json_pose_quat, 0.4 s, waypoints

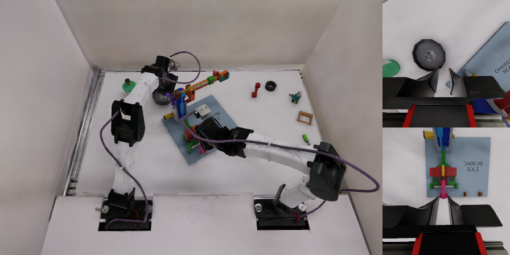R 246 -6 137, 62 36 -70, 51 -86 1, 23. L 528 156 78, 46 -19 -87, -37 -93 1, 30. Camera -169 41 950, 50 1 -87, -1 -100 -1
{"right": {"position": [0.246, -0.006, 0.137], "rotation": [0.098, -0.890, -0.243, -0.374], "gripper": 0.023}, "left": {"position": [0.528, 0.156, 0.078], "rotation": [0.051, 0.949, -0.180, 0.253], "gripper": 0.030}}

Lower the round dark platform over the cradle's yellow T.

{"right": {"position": [0.246, -0.007, 0.137], "rotation": [0.097, -0.890, -0.243, -0.374]}, "left": {"position": [0.540, 0.151, 0.062], "rotation": [0.049, 0.947, -0.181, 0.262]}}
